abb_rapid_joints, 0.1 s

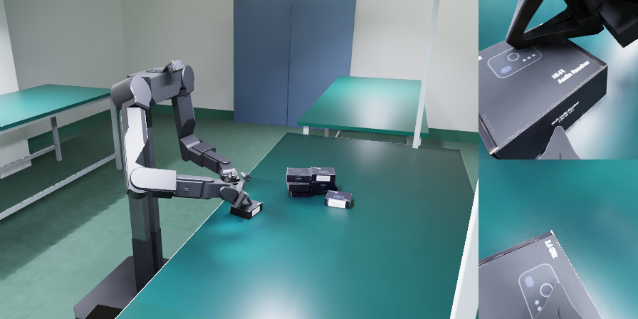R joints -25 32 50 -82 -37 13 24, 463 -90 50, 52 62 -59, 77 -64 0, 0. L joints 5 -5 -26 81 3 -30 -18, 387 -42 20, 52 -72 -45, -81 -58 0, 0. Camera 998 -1660 851, -33 88 -34, 94 35 0
T_ROB_R: MoveAbsJ [-25.2,31.5,50.4,-81.7,-37.0,13.3,24.2], vmax, fine, tool0;
T_ROB_R: g_MoveTo 0.0;
T_ROB_L: MoveAbsJ [5.0,-5.1,-25.9,80.5,2.8,-29.5,-18.3], vmax, fine, tool0;
T_ROB_L: g_MoveTo 0.0;

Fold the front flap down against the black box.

T_ROB_R: MoveAbsJ [-24.7,31.6,50.3,-82.3,-36.9,12.1,25.1], vmax, fine, tool0;
T_ROB_L: MoveAbsJ [5.6,-5.0,-26.1,79.1,2.4,-29.5,-17.5], vmax, fine, tool0;
T_ROB_L: g_MoveTo 0.3;
